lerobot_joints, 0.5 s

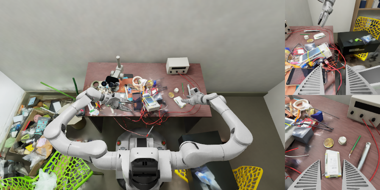R joints 61 -88 -147 -103 67 -37 25, 549 -372 122, 45 32 -83, 57 -82 -1, 59. L joints 2 80 81 -111 -50 10 -59, 443 99 188, 0 -79 -61, -100 0 0, 60. Camera -105 27 1388, 48 -2 -88, 0 -100 2
{"right_j1.pos": 61.1, "right_j2.pos": -87.8, "right_j3.pos": -147.1, "right_j4.pos": -103.1, "right_j5.pos": 67.2, "right_j6.pos": -37.2, "right_j7.pos": 24.5, "right_grip.pos": 49, "left_j1.pos": 1.5, "left_j2.pos": 80.1, "left_j3.pos": 80.6, "left_j4.pos": -111.1, "left_j5.pos": -49.7, "left_j6.pos": 10.2, "left_j7.pos": -59.0, "left_grip.pos": 50}

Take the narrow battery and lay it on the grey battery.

{"right_j1.pos": 63.8, "right_j2.pos": -87.1, "right_j3.pos": -149.4, "right_j4.pos": -102.9, "right_j5.pos": 67.6, "right_j6.pos": -36.7, "right_j7.pos": 24.3, "right_grip.pos": 50, "left_j1.pos": 1.5, "left_j2.pos": 80.1, "left_j3.pos": 80.6, "left_j4.pos": -111.1, "left_j5.pos": -49.7, "left_j6.pos": 10.2, "left_j7.pos": -59.0, "left_grip.pos": 52}
